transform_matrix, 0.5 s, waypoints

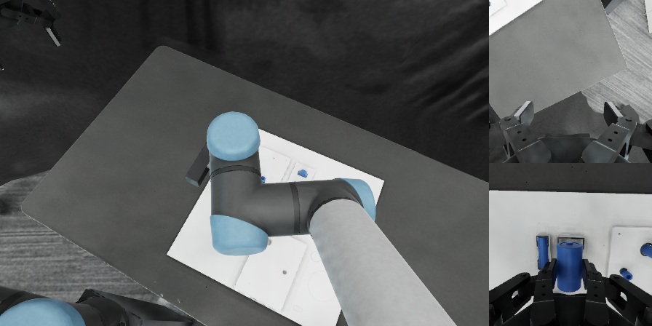R 365 111 63, 0 0 -100, 100 0 0, 31. L 351 469 363, -1 0 -100, -87 50 1, 85. Camera 154 -10 766, 39 19 -90, 44 -90 0
right matrix: -0.002 1.000 -0.001 0.365 1.000 0.002 -0.003 0.111 -0.003 -0.001 -1.000 0.063; gripper: 0.031
left matrix: -0.497 -0.868 -0.006 0.351 -0.868 0.497 0.002 0.469 0.002 0.006 -1.000 0.363; gripper: 0.085

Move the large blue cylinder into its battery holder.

right matrix: -0.003 1.000 0.001 0.365 1.000 0.003 0.003 0.111 0.003 0.001 -1.000 0.057; gripper: 0.000
left matrix: -0.498 -0.867 -0.007 0.350 -0.867 0.498 0.002 0.470 0.002 0.007 -1.000 0.364
